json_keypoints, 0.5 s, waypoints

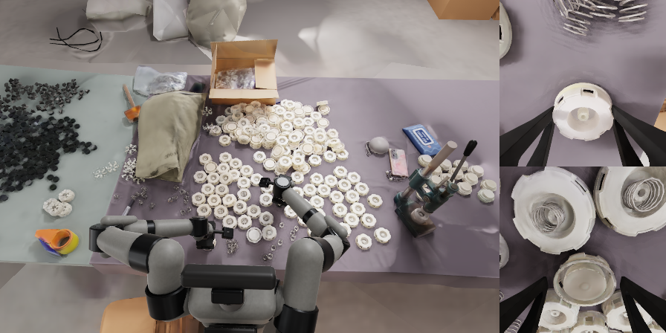R 491 -166 24, -1 0 -100, 95 -31 -1, 79. L 279 146 25, -1 0 -100, -100 -3 1, 59. Camera -130 -44 1203, 56 2 -83, 4 -100 0
{"right": {"points": [492.0, -166.3, 143.6, 443.8, -150.6, 24.1, 537.9, -181.2, 23.2]}, "left": {"points": [280.1, 146.0, 144.8, 239.4, 144.7, 25.2, 318.7, 146.9, 24.5]}}

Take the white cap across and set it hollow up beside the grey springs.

{"right": {"points": [492.8, -165.4, 132.8, 456.8, -153.7, 13.2, 526.1, -176.1, 12.4]}, "left": {"points": [279.9, 145.9, 141.3, 224.4, 144.2, 21.8, 333.0, 147.1, 20.7]}}
